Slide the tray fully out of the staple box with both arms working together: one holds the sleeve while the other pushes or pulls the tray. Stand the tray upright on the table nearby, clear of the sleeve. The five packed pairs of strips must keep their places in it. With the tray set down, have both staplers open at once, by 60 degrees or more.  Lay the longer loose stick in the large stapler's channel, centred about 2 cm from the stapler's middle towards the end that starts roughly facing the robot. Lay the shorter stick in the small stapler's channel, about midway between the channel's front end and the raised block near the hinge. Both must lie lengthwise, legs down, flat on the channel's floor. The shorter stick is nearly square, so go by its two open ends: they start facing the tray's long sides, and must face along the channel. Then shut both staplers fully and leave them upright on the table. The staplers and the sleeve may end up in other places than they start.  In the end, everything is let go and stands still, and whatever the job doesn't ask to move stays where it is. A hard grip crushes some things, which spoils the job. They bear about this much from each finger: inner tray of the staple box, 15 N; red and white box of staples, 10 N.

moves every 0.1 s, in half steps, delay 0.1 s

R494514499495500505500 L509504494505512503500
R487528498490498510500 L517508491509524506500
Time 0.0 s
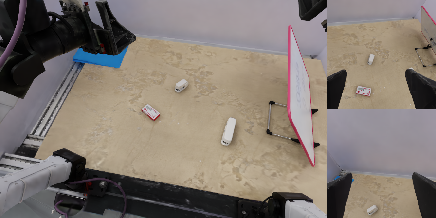C556 R575548353489479597596525516089 L474577360562517577578470444090

R464564501477492521493 L521530490514542512500
R447590502471488528493 L523544494519556517500
R424618508462482538487 L524568498522566522494
R411634515457480541491 L526582499525576526494
R404640518455478543486 L525578501529578527493
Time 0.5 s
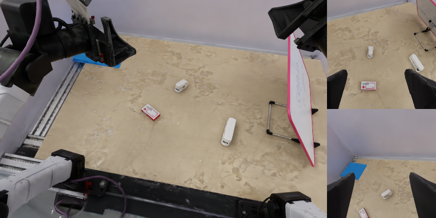C556 R564563353479494598589539522078 L475588362574523563567477430086

R400638519454478545492 L519566505535580526500
R400634519456478545487 L517570505535580526495
R395622518460476546492 L514586499529578525500
R392612518464474547486 L513590493525578526495
R387604517466472549492 L511588494523578524500
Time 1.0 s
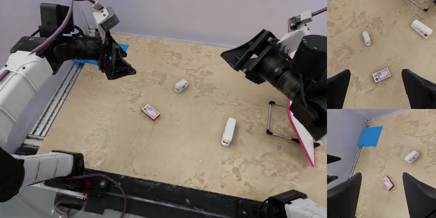C556 R544597356462522590574565515060 L478609367588535532536493407079

R385602517466470549487 L509584496522578522495
R383600516467470551492 L509586494520578521500
R387598515468470549488 L509586492518576521495
R390596512470472546493 L511582492516574519500
R401586506476474543493 L513584492514574522500
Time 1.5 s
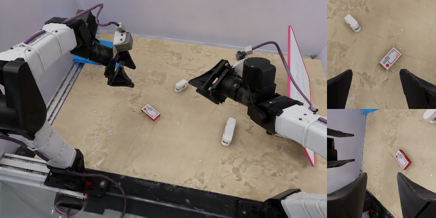C556 R524628358442538572555583500042 L479629371587550498495503400072

R411578502479476541500 L511588492515572524500
R422568496485478537500 L509600484511572526500
R428564495486480535500 L510608476507570527500
R436562494487484531500 L513604469505566526500
R441562491487484527500 L514600469502560524500
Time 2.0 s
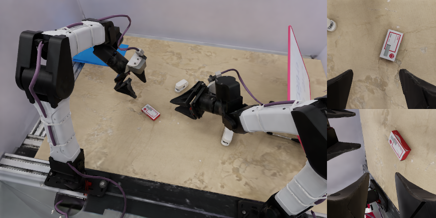C556 R510653357428542555541590485038 L482651372570564468454506411071

R456550492492488520500 L513570471499546516500
R467538496495490515500 L514544475498532511500
R476504502502494512500 L507514480497518505500
R481482510508496511500 L503496485496510503500
R484470513510498508500 L502490489496506501500
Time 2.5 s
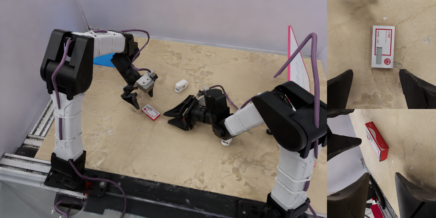C556 R505668354423544546537590475038 L485665368554570454434501424071

R486470513512498508500 L502490489494504501500
R488472512511498506500 L502488489494504499500
R488472512511498506500 L504488487494502499500
R490476510509498506500 L501490486492502500500
R492480510507498505500 L501494484492502500500
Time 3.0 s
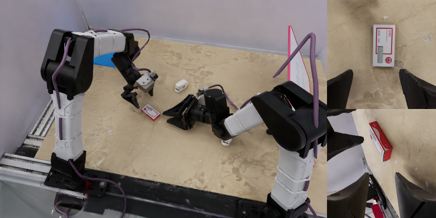C556 R504666354422542546535591477038 L485664368553571454433502426071

R494484509505498503500 L500496490494500499500
R495490507 L501498494
R498496502 L502498498
L504498499
R502504498 L504498501
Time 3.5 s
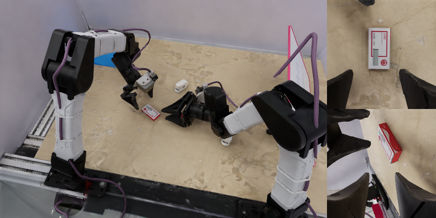C556 R503664356420539547533592480038 L485664366552570451433499426071

R502502498
hold
hold
R502502498
R502504498
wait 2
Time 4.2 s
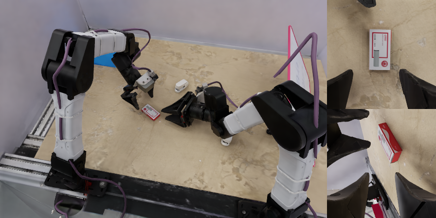C556 R503664356420539547533592480038 L486664366553569451433500426071

L502502500
L504502499
L509506494502502500500
L513512492
L514524489504502499500
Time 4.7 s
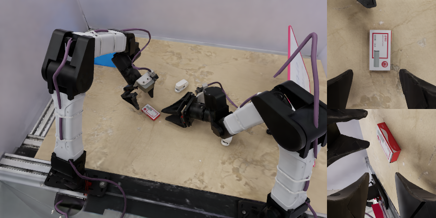C556 R503664355421539546533592479038 L486664366553569451432500426071

L512534486
L506538487502500502495
L504534491500500502495
L503526493500500502494
L499522494498500502494
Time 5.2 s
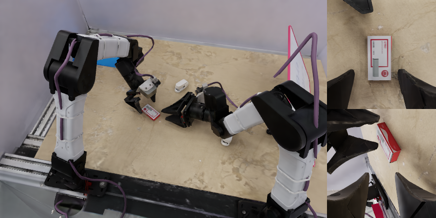C556 R503664355421539546533592479038 L488668364553569451431501428066

L496518491498498502495
L496516491498498502494
L496512491498498502494
L499508494498498502494
L499508496498498502494
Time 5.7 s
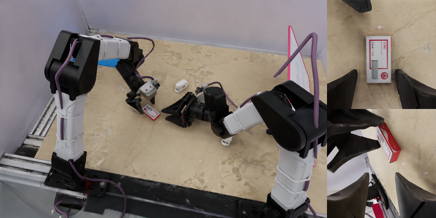C556 R503664355421539546533592479038 L488670364553569451431501428056

L499506496498500502494
L499506496500500500494
L497504496500500500494
L498504498500500500494
L500498502500500500494
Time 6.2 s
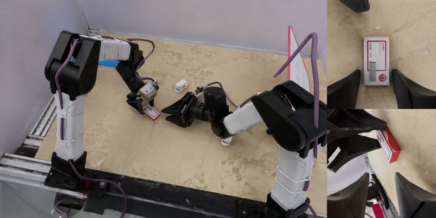C556 R503664355421539546533592479038 L488671363552569450431500427047

L501496504500500500494
L501496504500500500494
L501498504500500500494
L501496504500500500494
L500498502500500500495
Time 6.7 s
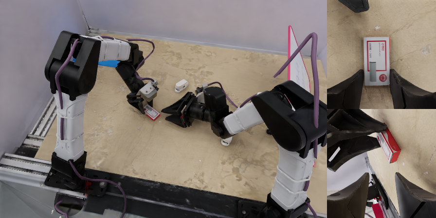C556 R503664355421539546533592479038 L488671363552569450431500427037

hold
hold
hold
R498490509504500501500 L503484507506496499507
R493480518507502503500 L507472515511490496500
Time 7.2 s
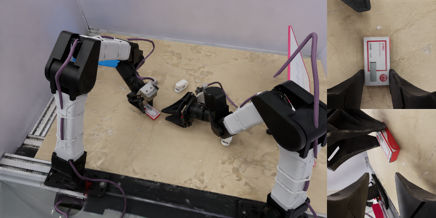C556 R503664355421539546534592479038 L488671363553569451432500427036

R487482519507502505500 L507472515509482496500
R484484521507502505500 L507474517511474494500
R474492523507500505500 L503490506505470495500
R466502527505500503500 L499508496498468498500
R468520522 L497510494498474498500
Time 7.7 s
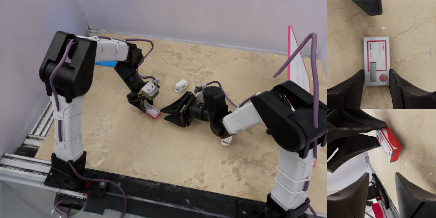C556 R501663356420538546533592481038 L488670363556570456439499421036

R474540513496502499500 L495502497502480498500
R481540510496504499500 L496498499504488497500
R485528515 L494498499504492499500
R488510521 L494498499504494499500
R490504522 L494498499
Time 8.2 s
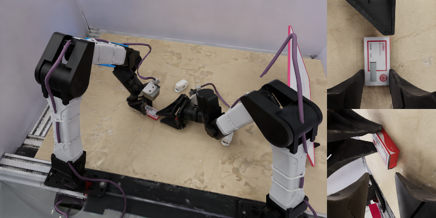C556 R498668355420540544535592481038 L489671363560569460446498416036

R492502522 L494498499
R493502520 L494498499
R493504518 L494498499
R493504518 L494498499
R495504515 L496498501
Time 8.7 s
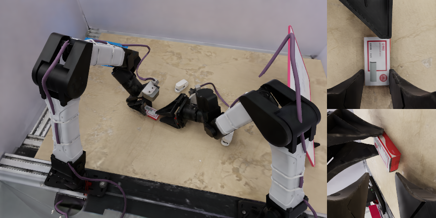C556 R497668356420539545534592481038 L488671362561569462448499415036

R498502509 L496498503
R499500504 L499498504
L499498504
L498498502
L499498504
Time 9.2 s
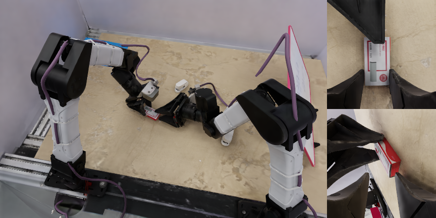C556 R497668358420538547533592481038 L488671362562569462448499415036

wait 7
R495494507500498500500
R488488514502496500500
R485490515
R485502507
R483506505 L504498497
R479504506500496498500 L506498497
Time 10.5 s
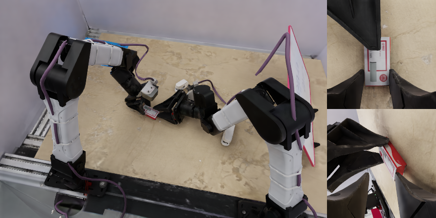C556 R495667361420537547532593482038 L487671363561570463449500414036

R479502506 L506498497
R479498506 L506498497
R487504496 L506498497
R494510489498496498500 L506498497
R498510488 L506498497
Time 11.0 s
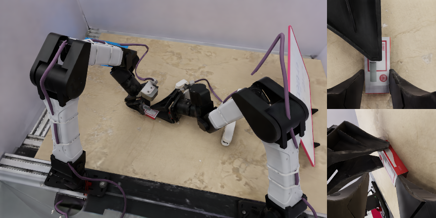C556 R492668362419538545533592481038 L487671363561571463449500414036

R500508490 L506498497
R500506492 L506498497
R500504492 L504498497
R501488494502498502500 L504498497
R501474496507498503500 L504498497
R508468490509498502500 L504498497
R515462485511496502500 L504498497
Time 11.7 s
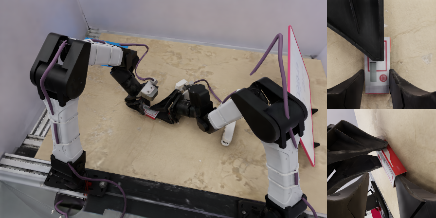C556 R492669361419539545533592481038 L487671363561570463449500414036

R530460478517492495500
R542458472526488489500
R540458472543482480504 L496502501500500502514
R541460478554478474500 L493504503501498504506
R530464488564476470507 L489502506503498506511
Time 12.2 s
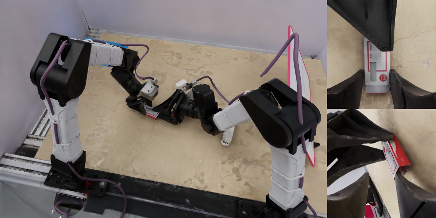C556 R495664358419537546538592494040 L488670362563568462448500414042

R525476493567474467500 L489500508503498506500
R521492494569474465507 L481500508501498506509
R519502492568474461500 L475500509501500506505
R517502491573474458507 L466502513
R513496492579472457505 L461506518
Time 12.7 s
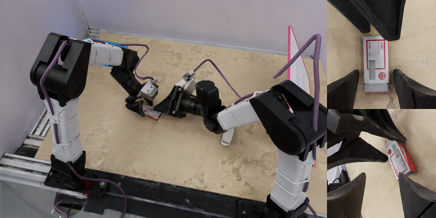C556 R497660359418532547551579534049 L488670362563568462448500414053

R511492494583470456508 L461508520503498506500
R507492495587470455506 L466512516501498506500
R507492495587470455508 L476514511499498506500
R507490497590470457505 L481514508500500508500
R507486497584472460508 L485514505498500509500
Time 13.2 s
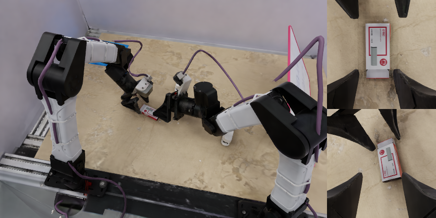C556 R497660359417531546556541572060 L484669365564568464449502414053

R506482497577474465506 L486516503498500509500
R509504492554480472505 L486516501498500509500
R510524488532486478500 L486518501498500509500
R510524488517492485500 L486516499497500507500
R510522488508496490500 L490514500497500505500
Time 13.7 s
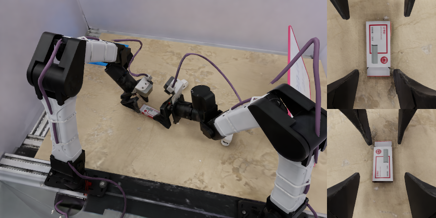C556 R496660358416530545548505587067 L483669366563569464449502414053

R510520488504498491500 L492512500
R512518488503500493500 L498506500
R512518488 L500500500
R512518488
R508514490
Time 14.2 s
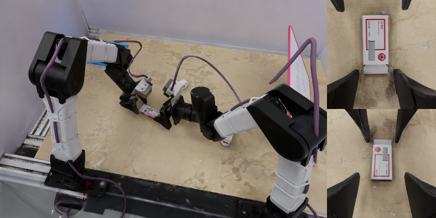C556 R496662358416531545547501588067 L482671365561570463449499414053

R503504495
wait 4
L502498500
L504498501
L506498501500498500495
L510500500500498500495
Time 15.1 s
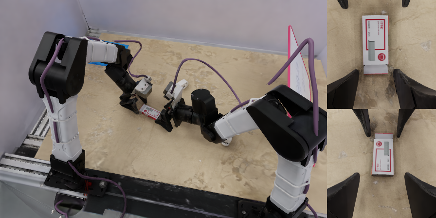C556 R497663357417532545547500588067 L482671365561570463449500414053

L510500498500498500490
L512500498500496500492
L510500500500496500490
L510500498500498498491
L510500498502498498490
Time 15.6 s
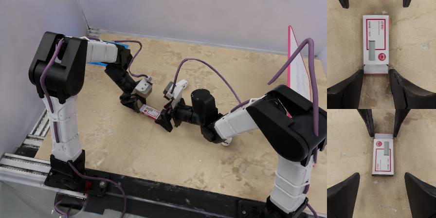C556 R497663357417532545547500588067 L482671365561570463450499414038

L510500498502498498490
L510500498502498498493
L510500498502498498495
L508500499502498498495
L508500499502500498505
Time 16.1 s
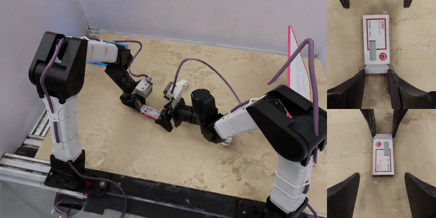C556 R497663357417532545547500588067 L482671366562570464450499413033

L506500499
L506500499
hold
hold
hold
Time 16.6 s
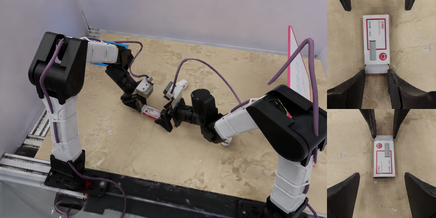C556 R497663357417532545547500588067 L483671365562570464450500413033

hold
R492488512503500504500
R482478524505498507500
R477488529507498507500
R472496534507498507500
R469512532505498505500
R472532526
R477532519498498500495
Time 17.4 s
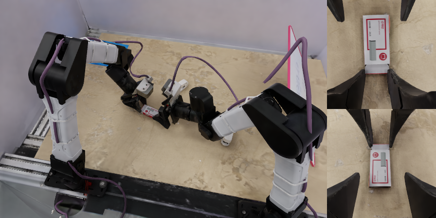C556 R495663360416529546547499588067 L483671365562570464450500413033

R481522516500498500495
R489520506498500500495
R497526496496500499494
R499526496495500497495
R499526496495500497494
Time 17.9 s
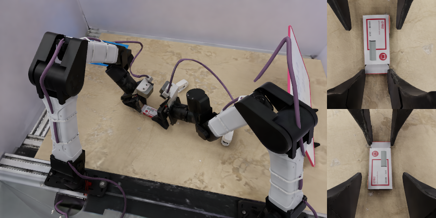C556 R493666361416530545547499588059 L483671365562570464450500413033

R499526496495500497494
R499526496493500497495
R499526496493500497494
R501526496493500497494
R500524498495500497495
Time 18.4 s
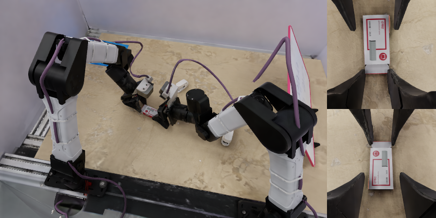C556 R493667360416530545547499588050 L483671365562570464450500413033

R500514498498500498494
R498504500498500500495
R498496502
R498496502
R498496502
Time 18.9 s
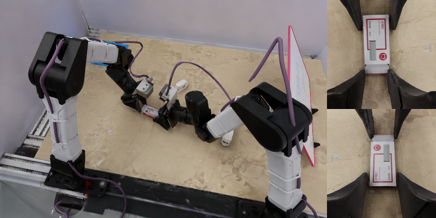C556 R494670360416532544547501588043 L483671365562570464450500413033

R499496504
R498496502502500502495
R499496504502500502495
R499496504502500500494
R499496504502500500494
R498496502502500500495
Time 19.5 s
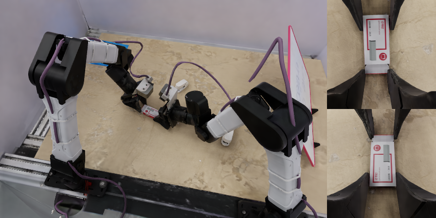C556 R494670360416532544547501588037 L483671365562570464450500413033

R498498502500498500495
hold
hold
R498498500500498502507 L501496504
R498498500 L501492508502500500500
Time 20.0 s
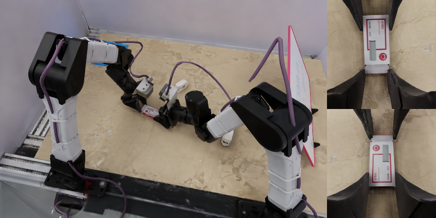C556 R494670360417532544547501588036 L483671365562570464450500413033

R496482501505498503500 L500490510
R494468501507498505500 L499488514
R498460500509498506500 L495488515
R504452501512498508500 L489488516
R513454495509498506500 L485492515
R520458488509498506500 L480496512500502500500
R529464480509496506500 L475502509
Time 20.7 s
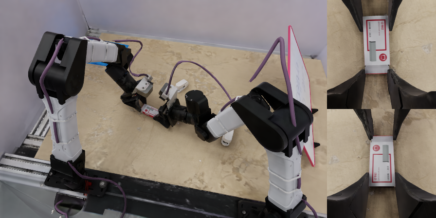C556 R493668360416531545547500588036 L483669365563569464450500414033

R537472479507498505500 L468508512499502504500
R543490478504498501500 L461512518501500508500
R548508475500498498500 L453518523502500512500
R556520471 L447520530507500515500
R558526471495500495500 L451518532507500515500
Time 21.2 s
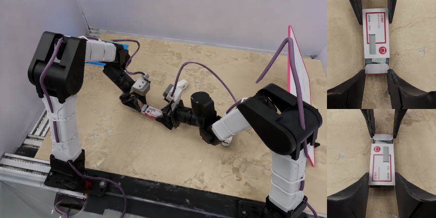C556 R497666357415528544545499589036 L482668365566564462450500414033

R552520474495502495500 L462512527507500513500
R550514474495502495500 L470508526506500511500
R547512477495504495500 L472508524506500511500
R541512480495504495500 L475508521504500509500
R530506484497502494500 L481506518504500509500
